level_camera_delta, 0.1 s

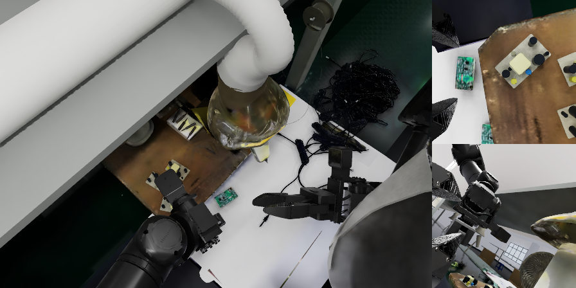R 96 649 138, -95 -30 -12, -32 82 46, 49. L -40 805 93, -2 100 3, 82 0 57, 75. Camera 855, 0 92 40, 100 0 0

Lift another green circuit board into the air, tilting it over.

R518493496488498508501 L500500500500500500501
